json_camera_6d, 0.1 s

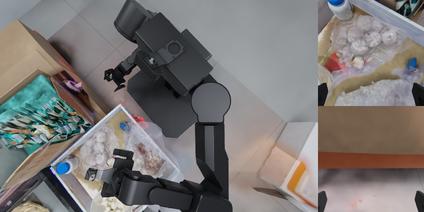R -320 -141 1025, -69 54 48, -63 -77 -4, 99. L -169 215 558, -57 -3 82, 26 -95 15, 100. Base. Camera 801, 0 -15 -99
{"right": {"position": [-0.320, -0.141, 1.025], "rotation": [-0.349, 0.332, -0.876, -0.634, -0.772, -0.041], "gripper": 0.099}, "left": {"position": [-0.169, 0.215, 0.558], "rotation": [-0.782, -0.297, -0.547, 0.259, -0.954, 0.148], "gripper": 0.100}, "base": [0.000, 0.000, 0.000]}

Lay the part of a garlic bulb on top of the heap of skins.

{"right": {"position": [-0.320, -0.141, 1.025], "rotation": [-0.349, 0.333, -0.876, -0.634, -0.772, -0.041], "gripper": 0.099}, "left": {"position": [-0.169, 0.215, 0.558], "rotation": [-0.781, -0.298, -0.548, 0.260, -0.954, 0.149], "gripper": 0.099}, "base": [0.010, -0.002, 0.000]}
